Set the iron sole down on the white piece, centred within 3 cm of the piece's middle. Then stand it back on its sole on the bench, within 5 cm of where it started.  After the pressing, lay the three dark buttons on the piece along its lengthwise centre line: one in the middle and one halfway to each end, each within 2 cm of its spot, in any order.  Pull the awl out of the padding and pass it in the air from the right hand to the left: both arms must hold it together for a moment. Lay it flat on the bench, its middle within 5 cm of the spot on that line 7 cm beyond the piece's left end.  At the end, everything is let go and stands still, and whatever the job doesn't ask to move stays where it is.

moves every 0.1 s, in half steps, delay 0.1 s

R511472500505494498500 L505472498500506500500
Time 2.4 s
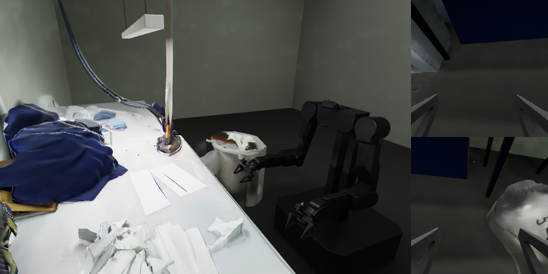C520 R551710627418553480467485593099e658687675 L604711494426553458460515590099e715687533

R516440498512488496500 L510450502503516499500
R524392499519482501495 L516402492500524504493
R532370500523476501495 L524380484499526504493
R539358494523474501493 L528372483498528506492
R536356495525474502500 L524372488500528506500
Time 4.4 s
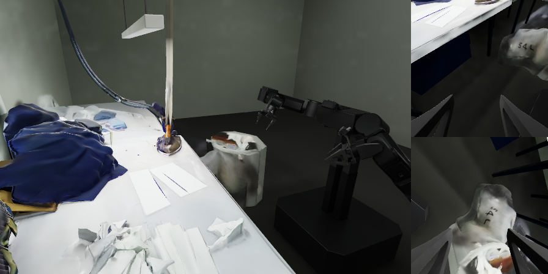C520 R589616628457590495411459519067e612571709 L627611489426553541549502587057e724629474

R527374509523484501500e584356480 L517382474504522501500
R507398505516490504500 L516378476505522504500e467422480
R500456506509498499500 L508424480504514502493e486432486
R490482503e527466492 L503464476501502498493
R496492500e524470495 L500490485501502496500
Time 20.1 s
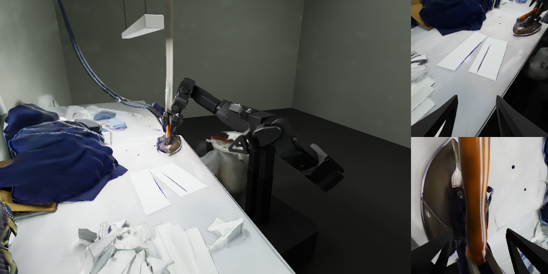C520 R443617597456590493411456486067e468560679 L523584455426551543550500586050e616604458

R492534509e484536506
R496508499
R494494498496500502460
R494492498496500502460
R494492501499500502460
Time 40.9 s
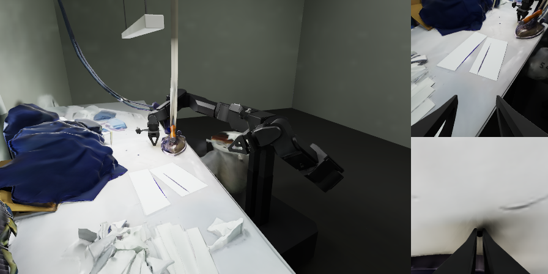C520 R419645609499600498482501598007e456576671 L523584455426551544551500586050e615604458

R506484502
R504460501
R501440498
R493424493497498508493
R491446492497498508493
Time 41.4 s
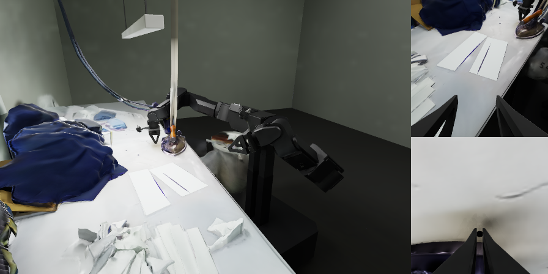C520 R421639609503600500481501598007e457574671 L523584455426551544551500586050e615604458

R493474496
R497490498
R498488496
R498488496
R498488496
R496488495
R498490496
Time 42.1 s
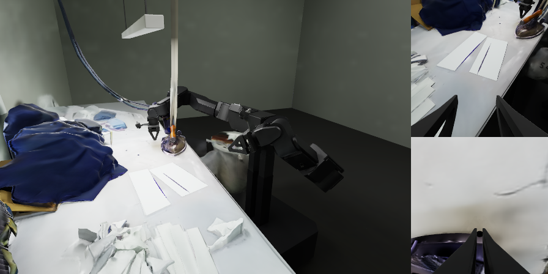C520 R420636609501600499481501598007e457571671 L523584455426551544551500586050e615604458

R501496498
R500496500
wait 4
R501494477500496500493
R501488455499492502493
R500482431499488502493
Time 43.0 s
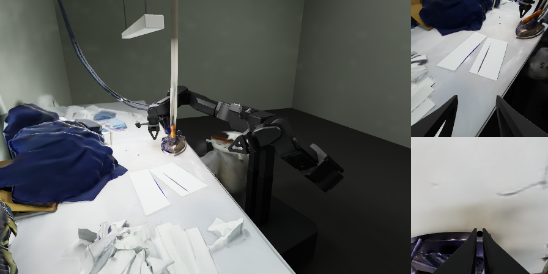C520 R421635605499600501477499597007e457570668 L523584455426551544551500586050e615604458

R502482425497488501493
R496484426497488501493
R497490428497490498493
R499496430497492498493
R500494428497490501493e488484439
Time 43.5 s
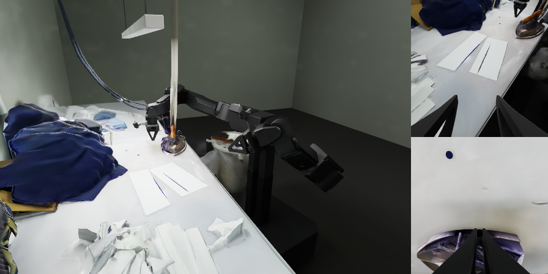C520 R422629587497600499465500594007e453565654 L523584455426551544551500586050e615604458

R504496426497490501493e489486437
R503494427499490502493
R503496430497490501493
R507500428496490499493
R511508426497490498493
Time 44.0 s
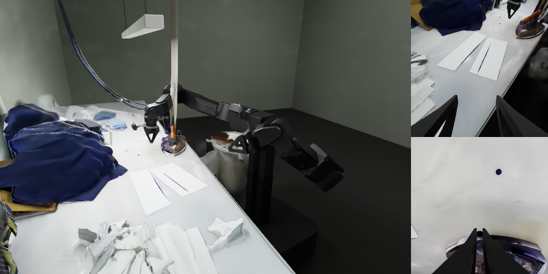C520 R424627569493600497454500589007e451562640 L523584455426551544551500586050e615604458

R513510427497490498493
R518512426496490499493
R521516428496490499493
R525518430497490498493
R528518432497490498493
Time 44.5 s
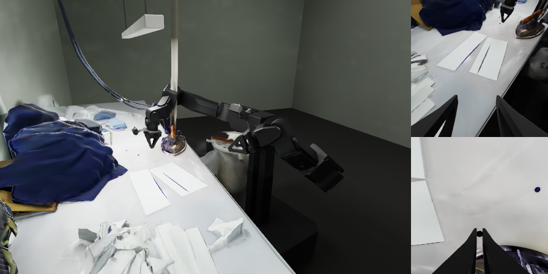C520 R429628552491599494444500583007e450563626 L523584455426551544551500586050e615604458

R531516432495490497493
R534516434498490496493
R536516435498490496493
R540516436497488498493e497526447
R542516437498488496493e497528450
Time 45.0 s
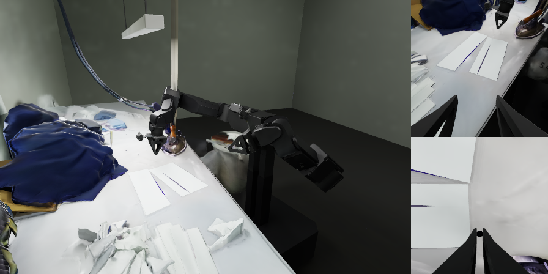C520 R438629536489599491435500576007e450564613 L523584455426551544551500586050e615604458

R545518439498490496493
R545514439498490496493
R544512441498490496493
R544514441498490496493
R547516440499490497493
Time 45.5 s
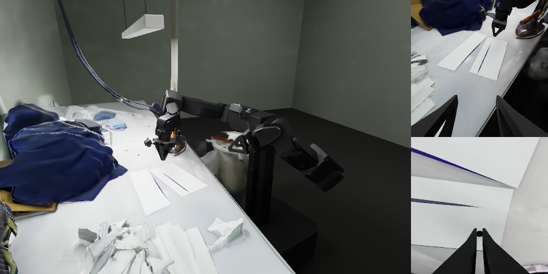C520 R450631522490599490426500568007e453566600 L523584455426551544551500586050e615604458

R546514442499490497493
R547514440498490496493
R546514442497490498493
R545516443498490496493
R549516444499490497493
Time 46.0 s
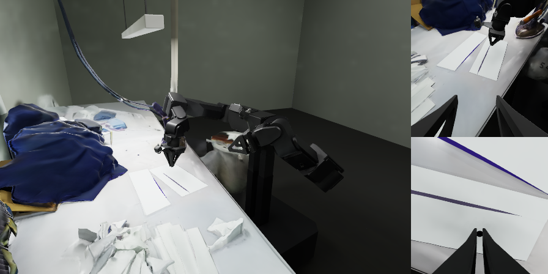C520 R463633509490599488419499558007e458568587 L523584455426551544551500586050e615604458

R548516443498490496493
R549518444498490496493
R549524448497492498493
R550530449497490498493
R544528459499492497493
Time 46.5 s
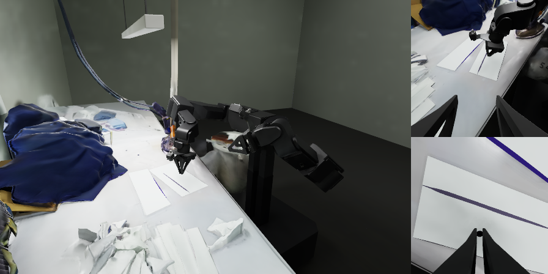C520 R475636497490598486412498548007e464570576 L523584455426551544551500586050e615604458

R520528477
R499530490
R491532499499504494493
R493530500500504493493
R493526500501504496493
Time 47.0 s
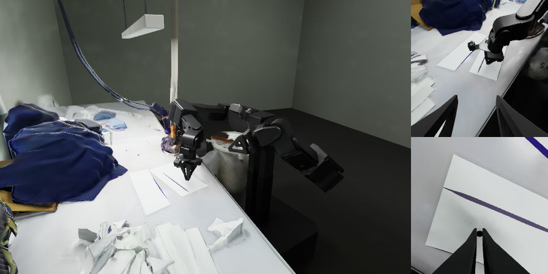C520 R480641493491598485411499546007e467573571 L523584455426551544551500586050e615604458

R490524501
R492520502501504496493
R492518502502504497493
R492514502502504497515
R490512501499504497515
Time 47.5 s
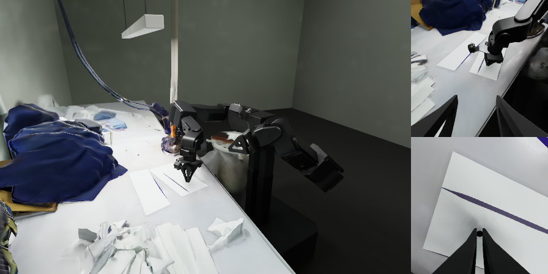C520 R480642493491598485411499546008e466575571 L523584455426551544551500586050e615604458

R490512501499506497513
R492512502
R492508502
R494502501
R496500499
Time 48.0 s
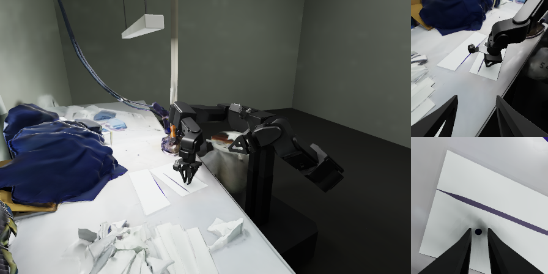C520 R479644494492599485412500547020e466576571 L523584455426551544551500586050e615604458

R497484501
R500466500
R498448499
R498436496
R497446493
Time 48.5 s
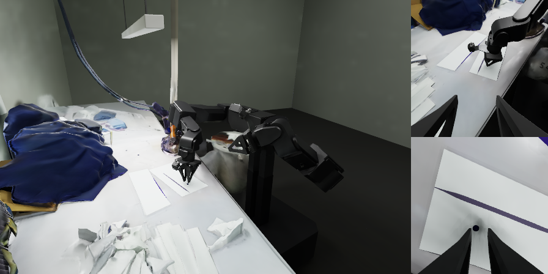C520 R478639494492599486412500548020e466574571 L523584455426551544551500586050e615604458

R499470494
R501486498
R503486499
R503486499
R503486499
R501486498
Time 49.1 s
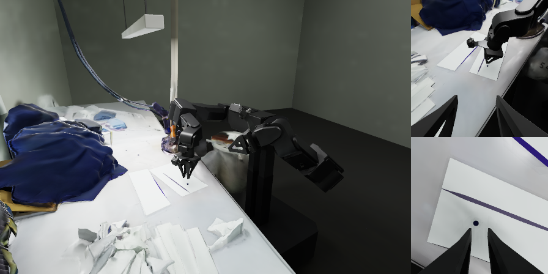C520 R478637494492599485412500548020e466572572 L523584455426551544551500586050e615604458

R501490498
R500494500
hold
hold
hold
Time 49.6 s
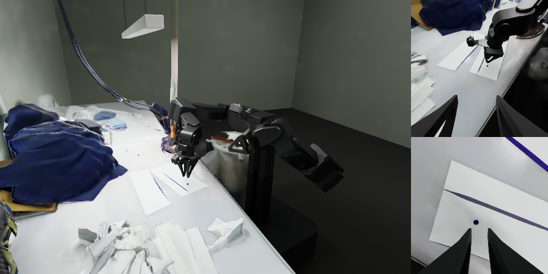C520 R478636493492598485412500548020e465571574 L523584455426551544551500586050e615604458

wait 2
R486498517501504498507
R470496535501510498507
R452492550501516498507
R455494554501516498500
R459494554501514498500
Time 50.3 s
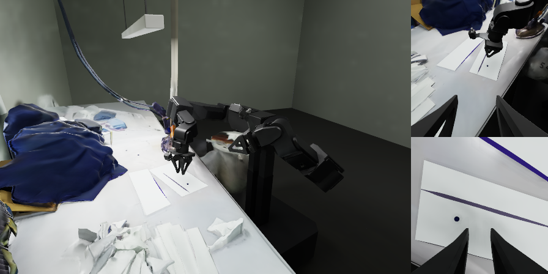C520 R469634502492599487418501558028e461570580 L523584455426551543550500586050e615604458

R458496556501514498500
R456494555501514498500
R456496555501514498500
R456496555501514498500
R457498558501514498500
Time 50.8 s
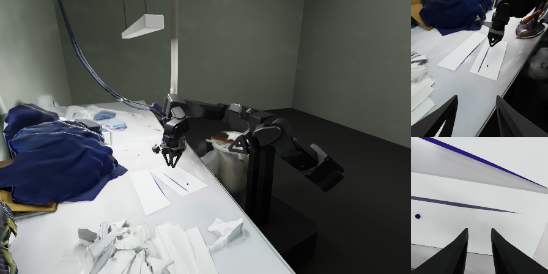C520 R457633515492599488428502569028e455569592 L523584455426551543550500586050e615604458

R455498557502516501500
R455498557503516499500
R456498555503514499500
R451500559503516499500e483506551
R452502562503516499500e483506551
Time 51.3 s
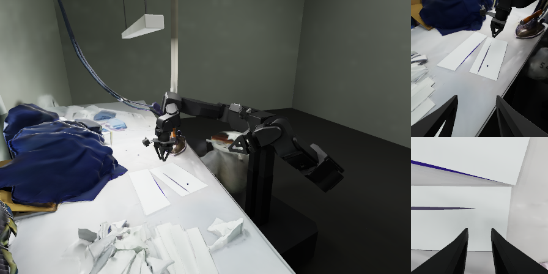C520 R445631528492599490439503579028e450568605 L523584455426551543550500586050e615604458

R451504556500516500500
R455504557503516499500
R455502557503516499500
R452500557503516499500
R450500558503518499500
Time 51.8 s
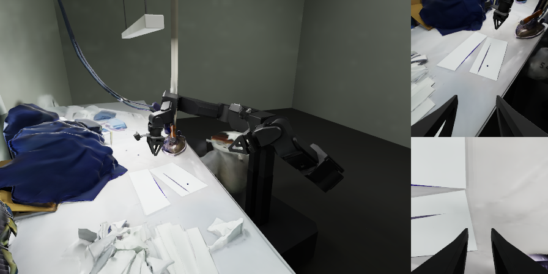C520 R432629541491599490452504587029e448569617 L523584455426551543550500586050e615604458

R445500557503520499500
R445500557503520499500
R440498558503520499500
R439498560503520499500
R439498560502522501500
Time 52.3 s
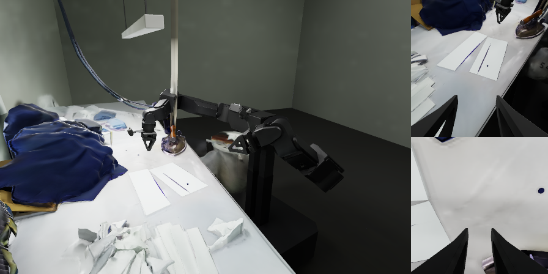C520 R420628556493599493466505594029e447568627 L523584455426551543550500586050e615604458

R437500562503522502500
R439508560504524498500
R441514557504524498500
R457514539503516499500
R468526534505516496500
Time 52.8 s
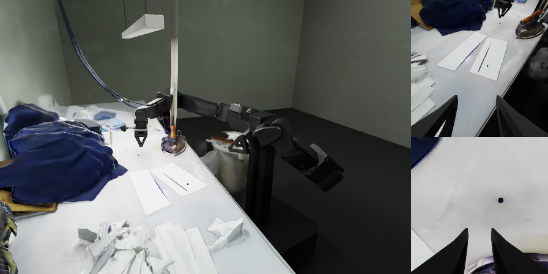C520 R409628566493600494481505598029e447568633 L523584455426551543550500586050e615604458

R473534530506516494500e497504491
R470538531506518494500e498506489
R475532527508514496500
R483530515507510497500
R489534512508508496500
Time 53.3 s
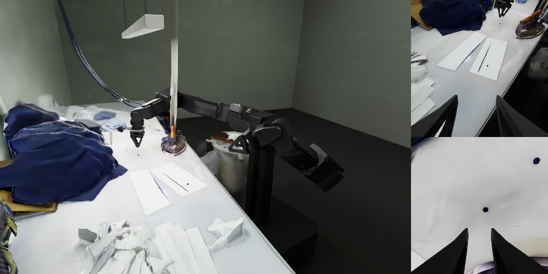C520 R404631571496600496491504600029e447569633 L523584455426551543550500586050e615604458

R496540509506506494500
R497540508506506494500
R499538504506504494500
R498534503506506494500
R499536502506506494500
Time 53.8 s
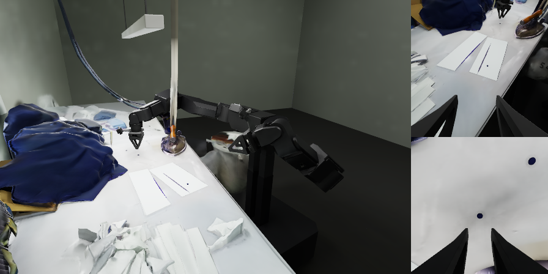C520 R403635573498600497496502600029e446571632 L523584455426551543550500586050e615604458

R501532503505502496500
R501526503
R502520501
R501520503
R501520503
R501520503
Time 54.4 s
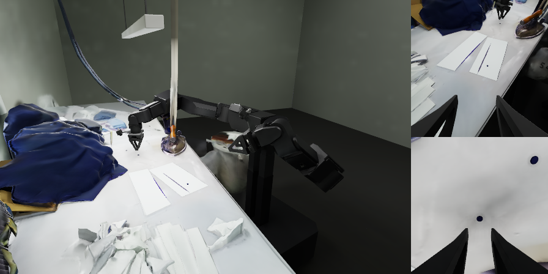C520 R403637573499600498497502600029e446572631 L523584455426551543550500586050e615604458

R502518501
R503510499
hold
hold
hold
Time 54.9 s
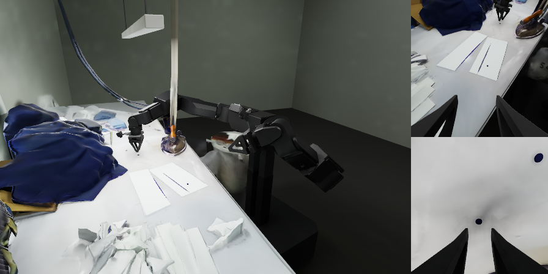C520 R404639573500600500497500600029e445573630 L523584455426551543550500586050e615604458

R500508500
R503516499
R506522499
R509522497
R508516496
R508510496
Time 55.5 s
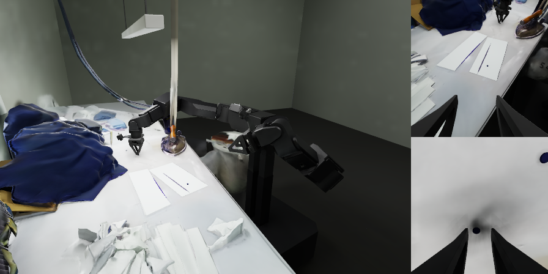C520 R403645574500600501498499600029e445575630 L523584455426551543550500586050e615604458

R505508496
R507508497
R507508497
R507512497
R508512498e496518507
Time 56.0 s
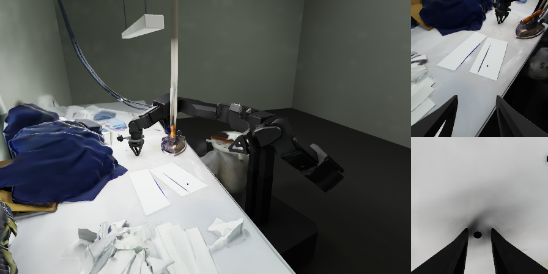C520 R403645573499600500498500600029e444577630 L523584455426551544551500586050e615604458

R508512498e496518507
R508512498499498497471
R510512499499498497471
R508512503501498498484
R508510503501498498492
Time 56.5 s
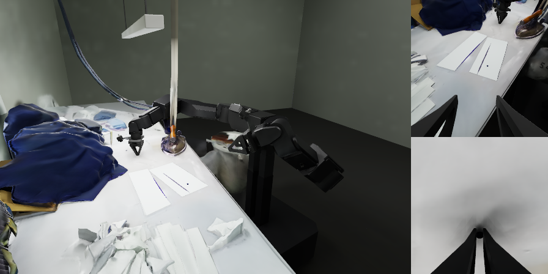C520 R403645572499600499498501600008e444578631 L523584455426551544551500586050e615604458

R509510501501498498492
R508510503502498497492
R508486503
R506462502
R502440501
R496422499
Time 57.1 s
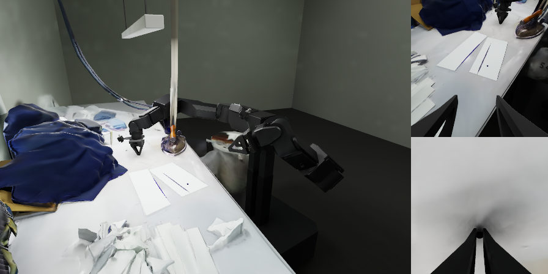C520 R405645574504600502498498600008e444577631 L523584455426551544551500586050e615604458

R491428492494500508492
R489450491496500509492
R496472492
R496474492
R496476492
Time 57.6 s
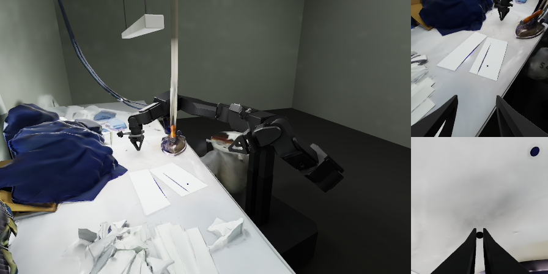C520 R405639574503600501498499600008e446573631 L523584455426551544551500586050e615604458

R494476494
R496476495
R497482498
R498492499
hold
hold
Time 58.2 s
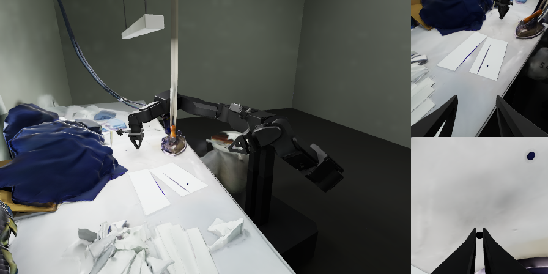C520 R404636573501600500498500600008e446571631 L523584455426551544551500586050e615604458

R513484484498492503492
R526470472494484508492
R541464456493476510492
R550466447493472510492
R553476442496472507492
R557482439497472505492
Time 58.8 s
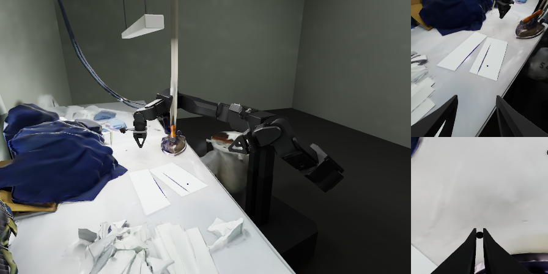C520 R413631565494600497481502598008e447569630 L523584455426551544551500586050e615604458

R554488440497472505492
R556492441495472504492
R555498443496474502492
R558504442497474501492
R558510442499474502492
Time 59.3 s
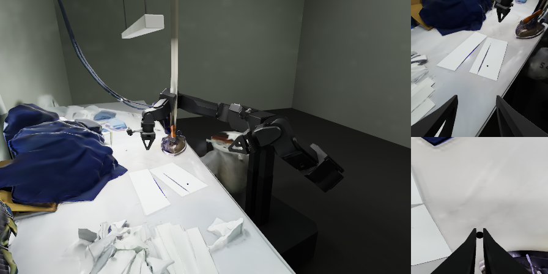C520 R425629551491599493460502592008e448567623 L523584455426551544551500586050e615604458

R556510444500476500492
R556514444500476500492
R556518444498476499492
R557522447499474497492
R557522447501476498492
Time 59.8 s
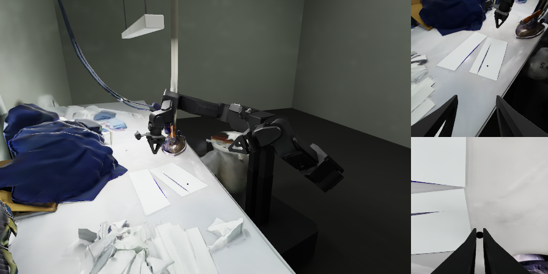C520 R437629537490599490442502581008e449567613 L523584455426551544551500586050e615604458

R555518446501476498492
R558518445499474497492
R554520447498478499492
R553520449498478499492
R557520447501476498492
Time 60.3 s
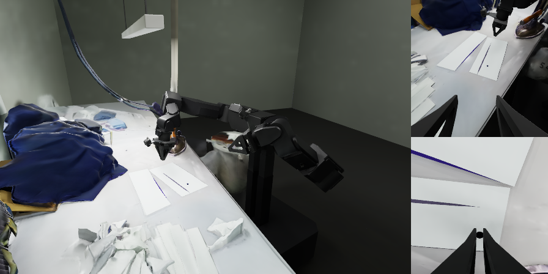C520 R450632524490599488426500567008e451568602 L523584455426551544551500586050e615604458

R555518446501478498492
R551522445499478497492
R545524446498480499492
R534530453498486499492
R529532459498488499492
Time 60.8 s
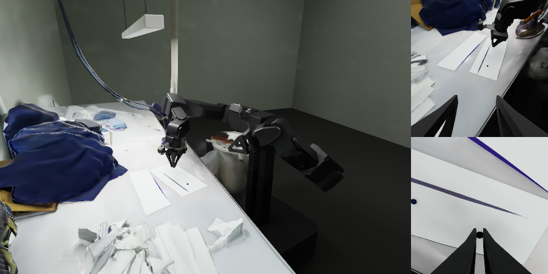C520 R463635511490599486413498550008e455570591 L523584455426551544551500586050e615604458

R513536477
R500536493
R493532500
R493528500
R492528502
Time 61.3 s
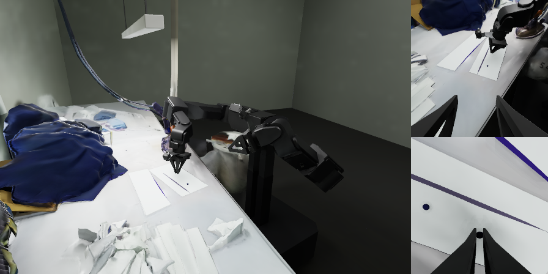C520 R466640508491598484411499546008e456573587 L523584455426551544551500586050e615604458

R492528502
R493524503
R493518503
R492514502502504497514
R493514503502504497514
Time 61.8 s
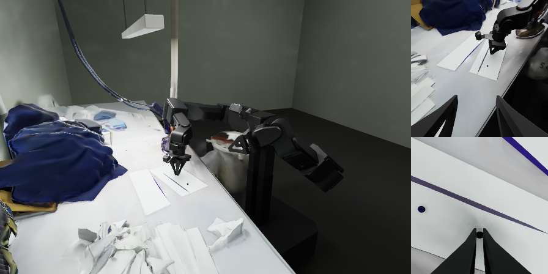C520 R466642508491598484411499546009e455574587 L523584455426551544551500586050e615604458

R492514502501504498512
R496512502
R494506501
hold
hold
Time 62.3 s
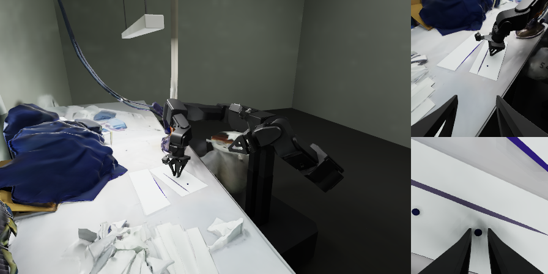C520 R465643508492599485412500548020e455575587 L523584455426551544551500586050e615604458

R500482500
R500466500
R499448497
R496436495
R497446493
